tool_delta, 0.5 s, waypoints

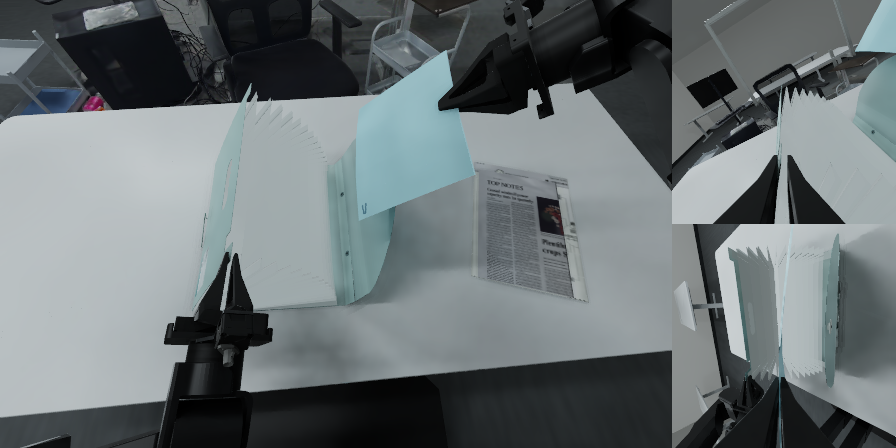R 133 232 300, -73 67 16, 68 74 -1, 1. L -128 334 140, -2 -5 100, 89 46 4, 7. Base. Camera 547, 0 86 50, 100 0 0

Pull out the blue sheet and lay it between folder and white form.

R524586431511511508499 L500503500500500503496 B500500500
